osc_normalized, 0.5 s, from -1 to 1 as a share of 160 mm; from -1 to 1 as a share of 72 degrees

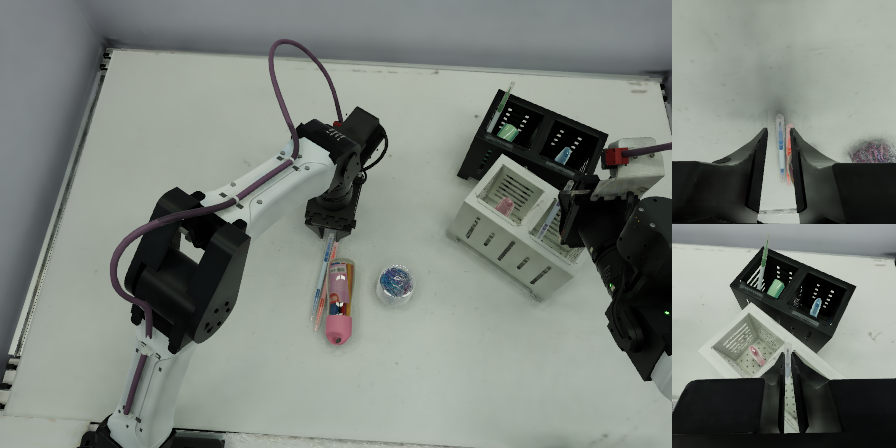R 375 -257 196, 93 10 -35, 11 -99 3, 7. L 372 73 28, 15 -3 -99, -16 -99 1, 22. Camera 20 51 845, 41 2 -91, 6 -100 1

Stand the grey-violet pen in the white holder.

[-0.027, -0.005, -0.077, -0.003, 0.026, 0.000, 0.49, -0.005, -0.001, -0.004, 0.000, 0.000, 0.000, 0.53]
